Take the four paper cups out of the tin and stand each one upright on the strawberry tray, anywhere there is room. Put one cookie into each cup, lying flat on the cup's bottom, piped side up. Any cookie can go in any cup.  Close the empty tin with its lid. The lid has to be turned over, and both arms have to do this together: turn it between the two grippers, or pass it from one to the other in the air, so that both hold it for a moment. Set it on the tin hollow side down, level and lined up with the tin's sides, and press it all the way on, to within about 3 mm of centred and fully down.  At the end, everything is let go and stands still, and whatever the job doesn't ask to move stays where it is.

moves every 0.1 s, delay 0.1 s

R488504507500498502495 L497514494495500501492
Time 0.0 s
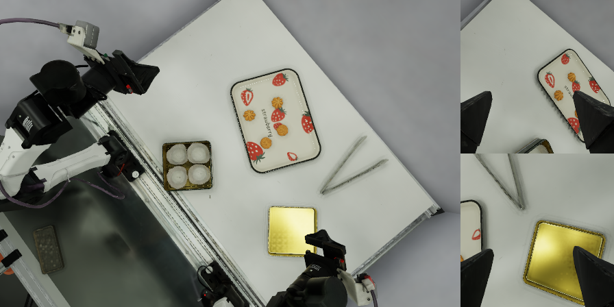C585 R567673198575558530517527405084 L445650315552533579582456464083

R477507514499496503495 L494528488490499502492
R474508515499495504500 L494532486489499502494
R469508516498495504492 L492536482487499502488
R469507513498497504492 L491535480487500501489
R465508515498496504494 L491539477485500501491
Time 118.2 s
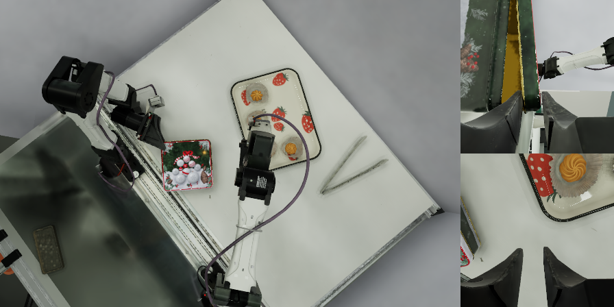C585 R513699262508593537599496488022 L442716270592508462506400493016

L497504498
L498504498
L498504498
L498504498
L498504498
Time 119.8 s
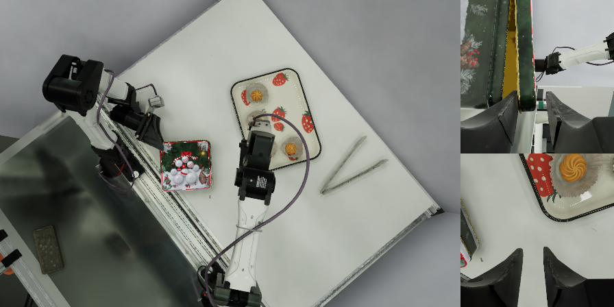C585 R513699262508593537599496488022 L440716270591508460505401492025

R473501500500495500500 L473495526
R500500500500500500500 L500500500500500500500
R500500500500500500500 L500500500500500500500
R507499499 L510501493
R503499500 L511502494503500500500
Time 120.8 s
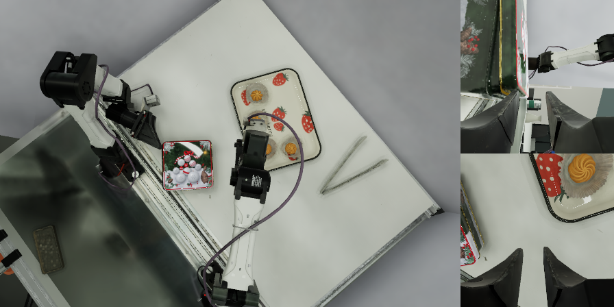C585 R510700263507593536599497490022 L437714271591507460507400499024

L508497506505497499500
L506496507505498499500
L505495507504498499500
L505494507504498499500
L505494507504498499500
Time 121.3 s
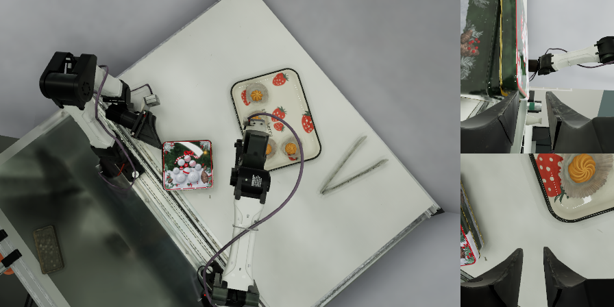C585 R510700263507593536599497490022 L437714271592507462507400498024

L505494507504498499500
L505494507504498499500
L505494507504498499500
L505494506
L504492505
L502493504497499501500
L501494503496499501500
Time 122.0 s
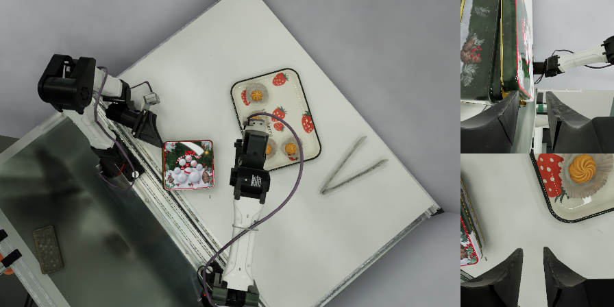C585 R510700263507593537599497490022 L438715273593509463506401492024

L500495501496500501500
L500496499496500500500
L500498499
hold
hold
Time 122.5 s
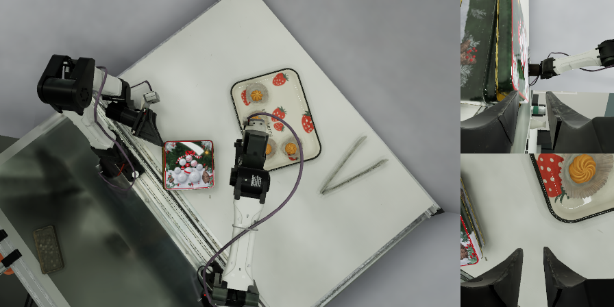C585 R510700263507593537599497490022 L439713273593508464507400495024

hold
L499502499
L499501499
hold
hold
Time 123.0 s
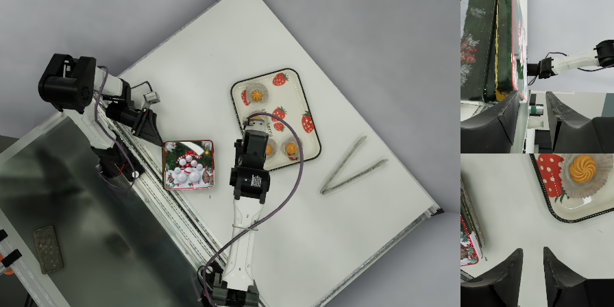C585 R510700263507593537599497490022 L439713273593507464507400497024

hold
L497498499506502500492
L494496499511504500492
L491494498517506499485
L488493497522508499490
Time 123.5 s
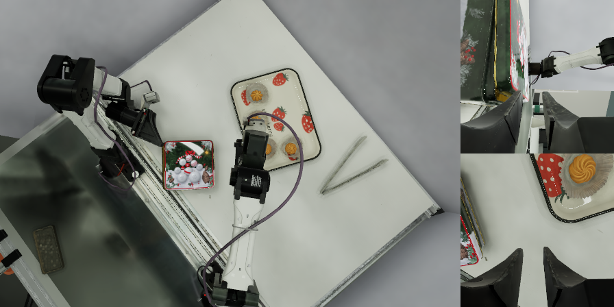C585 R510700263507593537599497490022 L438713273592509462506401491015

R488504508502497504494 L488496492524509499493
R475508515505493508494 L488499489524509499500
R476508515505493507495 L491501490517507500500
R468513520506491510492 L492503488514506500500
R465518522506491512493 L493504487512506500500
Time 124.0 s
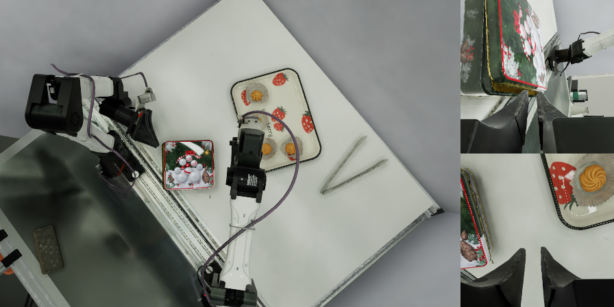C585 R506699266502591540600500494015 L435712272589518458501407463005

R462523523506490513495 L494505485514506500500
R458529523506489515500 L494506484517507499500
R457531524507488515500 L493508484519507499500
R466525519506490513500 L494508486516506500500
R475531515505493510500 L494511486517507500500
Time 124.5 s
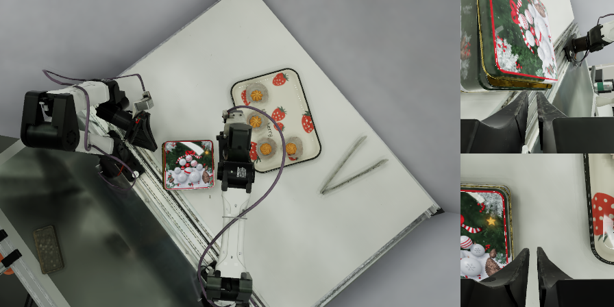C585 R493705273486588546599512506009 L434713269587524457497416446005

R482536510503496507500 L495513487519507500500
R488532506502498505500 L496512489515506500500
R488530505501498504500 L497520491516506500500
R489524505502499503500 L498526493515505500500
R490520504502499503500 L499527494513505500500
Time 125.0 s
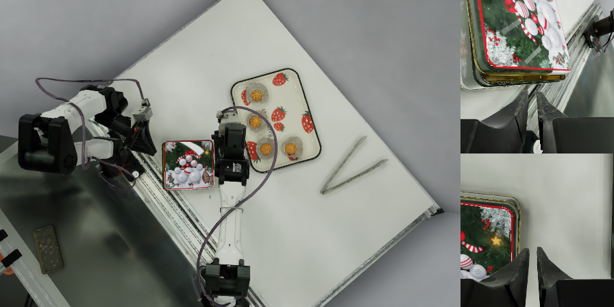C585 R488715276481586548598517510009 L432716265584532456491428431005

R490519501501499503500 L500527498513504500500
R490517501 L501525501512503500500
R490516500 L501523501510502500500
R491515499 L501518501508501500500
R493514498 L503515502506500501500
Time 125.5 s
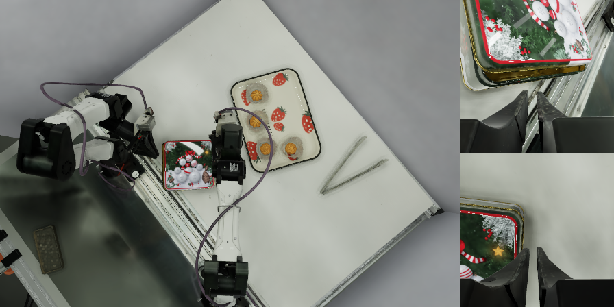C585 R486717276480585549598517510009 L432723264582536456486437423005

R496512498 L504514501503499501500
R497512498 L505512500
R497512497 L506511501
R497511497 L509509502
R497507498 L509507502500497499500
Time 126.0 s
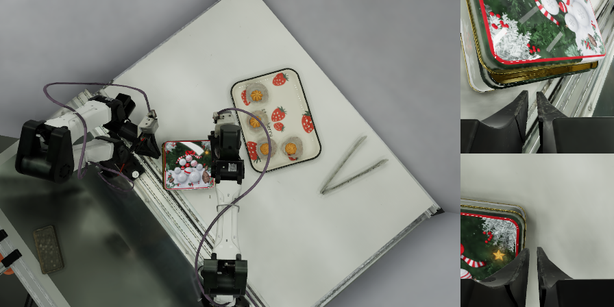C585 R485720276480585549598518510009 L433726264580539455485440421005

R498501500 L508504503500496498500
R499498501 L507502503499496498500
R500498500 L506500502499496497500
L505500501499496497500
L505499500499496497500
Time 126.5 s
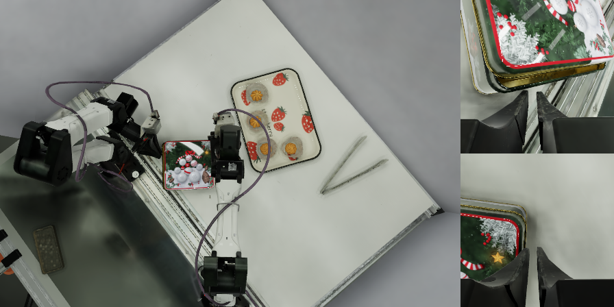C585 R484721276478585548598519511009 L434728265580541456486441420005

L504499500499497497500
L504499501499498498500
L502499501
hold
hold
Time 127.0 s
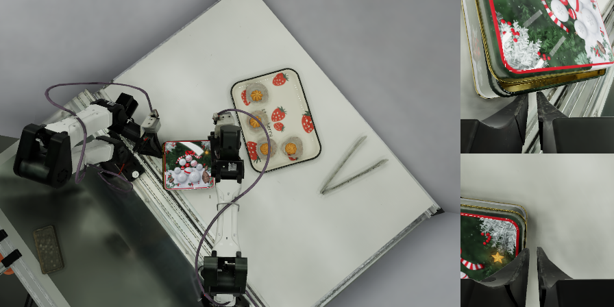C585 R484721276478585548598519511009 L435728265582538458487441420005

hold
hold
hold
hold
hold
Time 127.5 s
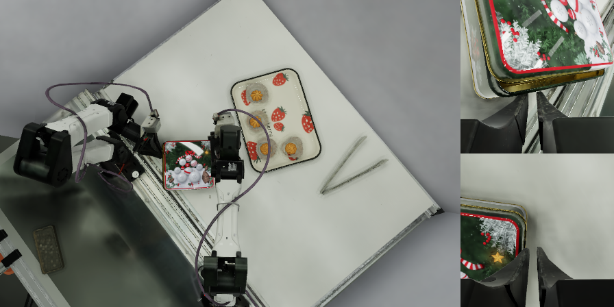C585 R484721276478585548598519511009 L435728265582538458487440421005

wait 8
R497499500
R495499500
R494499499
R492499499
R490498500
R489497501
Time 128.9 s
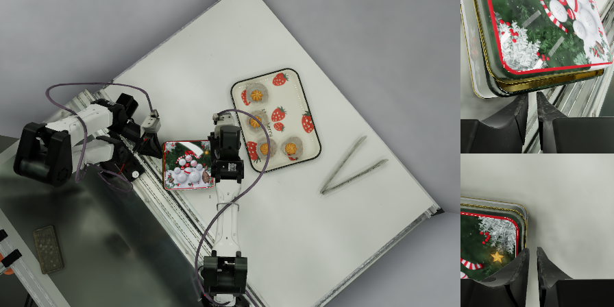C585 R484722275478585547598520510008 L435728264582538457487440421005

R489496501
R489496502
R490496502
R489496502
R489496502
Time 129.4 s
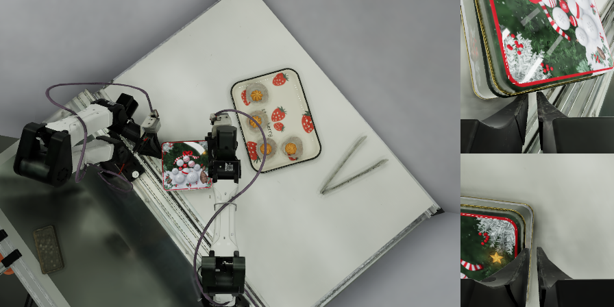C585 R482722275478586547598520510008 L435728264582538457487440421005

R490496502
R490496502
R490496502
R491496502
R491496502
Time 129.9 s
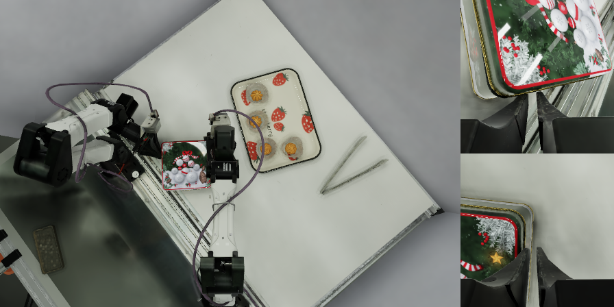C585 R482722275480586547598518509008 L435728264582538457487440421005

R500500500500500500500
R500500500 L501500502
L502500502
L502500502
L502500502
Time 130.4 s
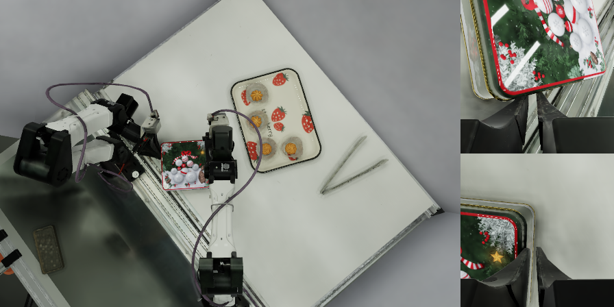C585 R481722275480586548598517509007 L435728264581539457487439422005

L502500502
L502499502
L502499501
hold
hold
R506497500 L495497504
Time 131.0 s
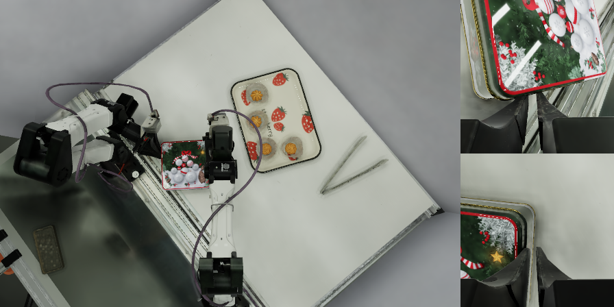C585 R481722275481586548598517509007 L435728265582539457487440421005

R512494501 L490495507
R512481501 L487486516501497501500
R514467501 L486477524504497505500
R512453502 L485465534506495510516
R511446499 L482458539504493515516
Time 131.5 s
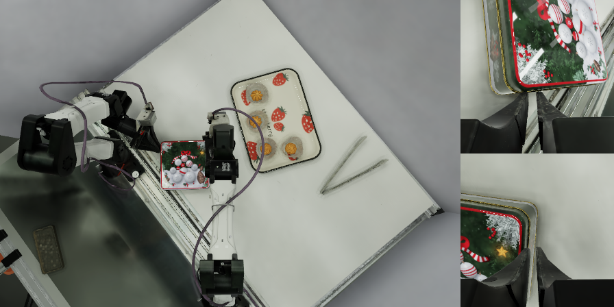C585 R480717276478586547597520510007 L434725272585538464492442419006

R501458492499499494500 L482462539500492516537
R492473485496498491500 L482470533495492517526
R485488479494498488500 L483479528492492516519
R489497483494498488500 L485489517492494514500
R489499485495499487500 L485490521493493514525
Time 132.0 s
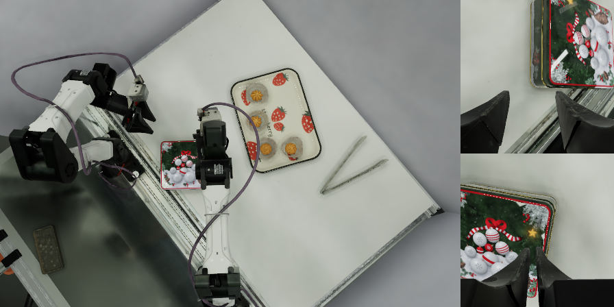C585 R474705273477586545597519515007 L432711290584549478506450413045

R491498487496500485500 L485490525494493514525
R487497487496500484500 L485487535496492515518
R492498491497501486500 L486491528497493513500
R488502489496500485500 L486493523497493512512
R489508488495501483500 L486495521497493512513
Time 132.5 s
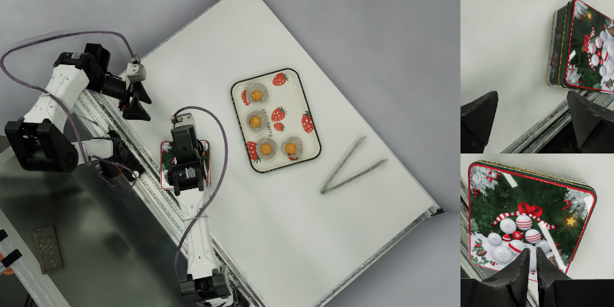C585 R461704267481590538597511522007 L430706301582555484517450415071

R491510489495501483500 L486495521498494512510
R495523493495501485500 L488498516498496510500
R503537496495503488500 L488501508498498509500
R515543501496505489500 L489503503498498508500
R519546503497505491500 L489503502499499507500
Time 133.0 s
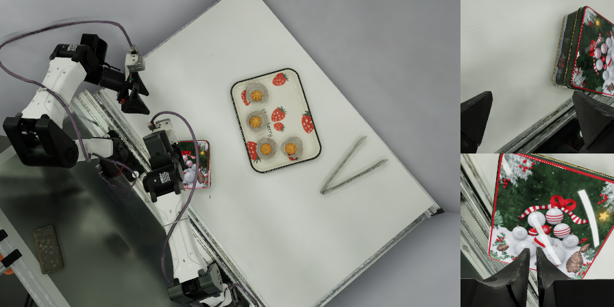C585 R451705262487593535597503526007 L430704307580559487523450417082

R519541508499505492500 L490502502499499507500
R517536511501504493500 L490502502500499506500
R516527512502504493500 L491502502500499506500
R517526511501504493500 L493501500499500504500
R517525510501504493500 L496501498498500503500
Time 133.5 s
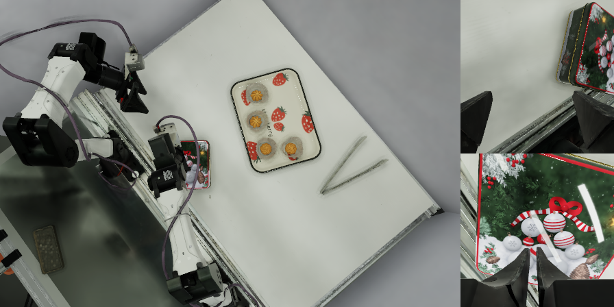C585 R452714261489594533597503524007 L428705308577562488527451417082

R518527509500504493500 L498500498
R518526507499504492500 L500500498
R518525507499504492500
R518525507500503492500
R518527506500503492500
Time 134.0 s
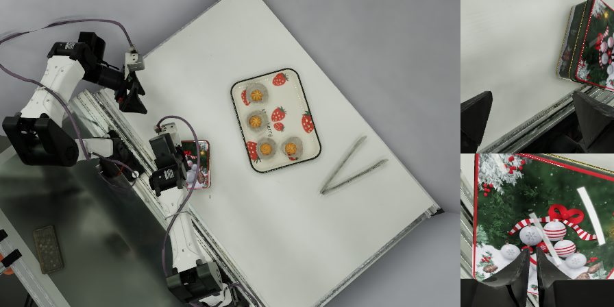C585 R451717262489593534597503524007 L427705307576564487528451417082

R518526506499503492500
R518522506499503493500
R518522506499503492500
R519522505499503492500
R519522504499503492500
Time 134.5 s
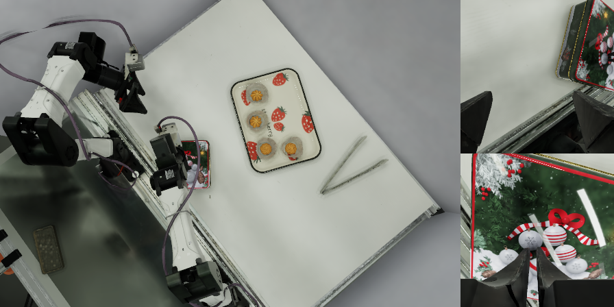C585 R451718263489593535597503524007 L427705307576564487528451418082

R519522504498503492500
R519522504498504492500
R517521503498503492500
R517521502498503492500
R517521502498503493500
R516521501498503493500
R516521501497503493500
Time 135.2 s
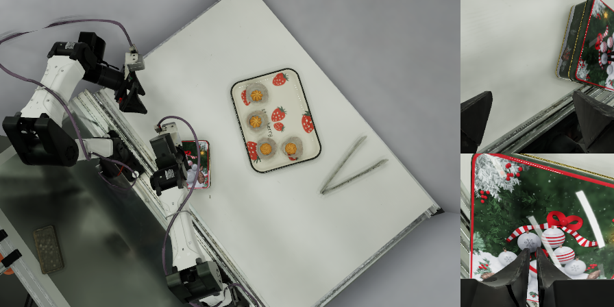C585 R451718263489593536597502524007 L427705307576564487528451418082

R516521501497503493500
R513507500497503493509
R510494500497503493509
R507475497497503493515
R504456493497502494509
R507444479499502495540
R510442465499501496540
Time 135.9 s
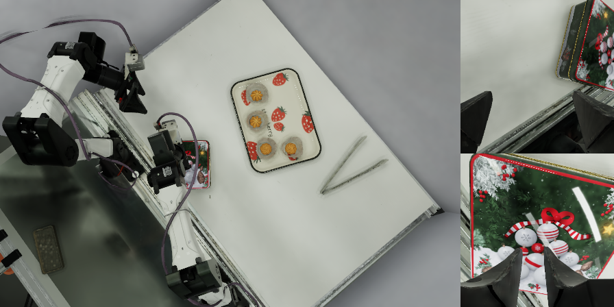C585 R452711265493593536598499522032 L427705307576564487528451418082

R514454455498501496540
R515458457499501497525
R513469471500501497518
R509481483500501497508
R507491490499501497500
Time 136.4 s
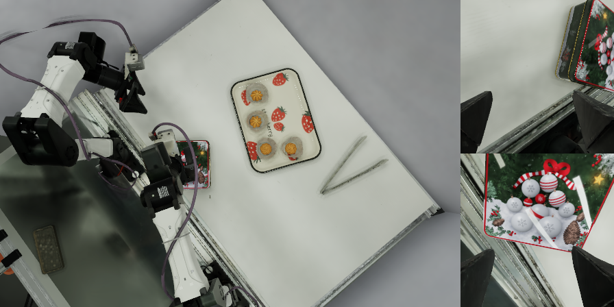C585 R454699254494594534598499522082 L427705307576564487528450418082

R506494492499501497500
R505494493500501497500
R505493493
R505493494
R503492496
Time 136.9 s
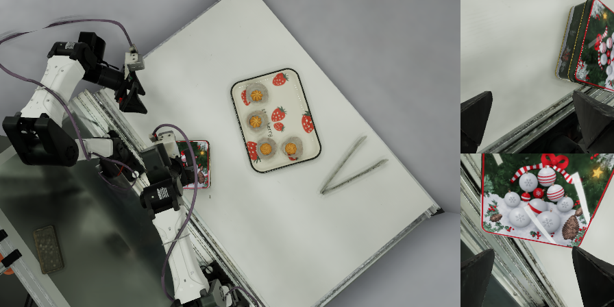C585 R455700253496594533598497522082 L427705307576564487528450418082

R502492498
R501494500
R500498501
hold
R499501501
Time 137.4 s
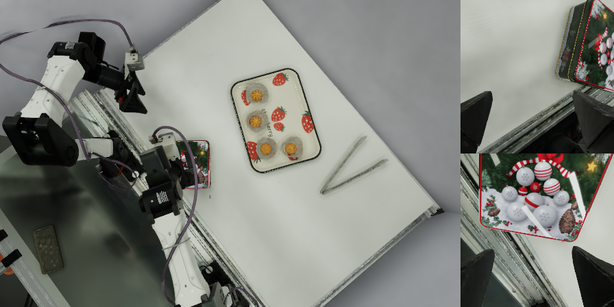C585 R456697251497594534598496521082 L427705307576564487528450418082

R499501501
hold
hold
hold
hold
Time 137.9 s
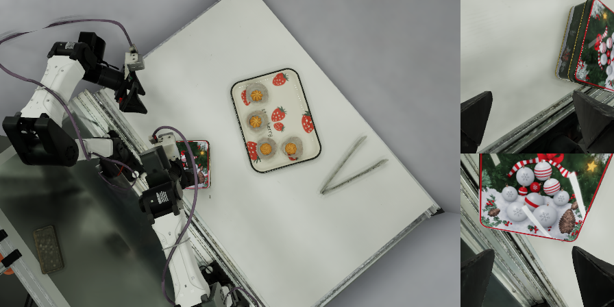C585 R456697251497594534598496521082 L427705307576564487528450418082

hold
hold
hold
hold
hold
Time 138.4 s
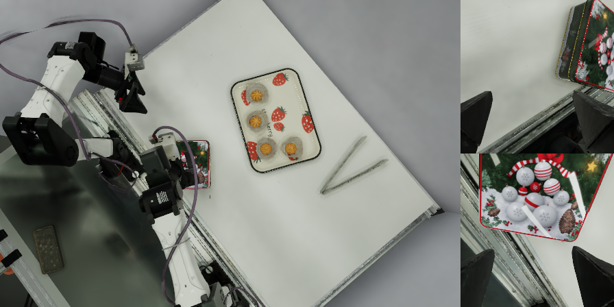C585 R456697251497594534598496521082 L427705307576564487528451418082

hold
hold
hold
hold
hold
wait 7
done
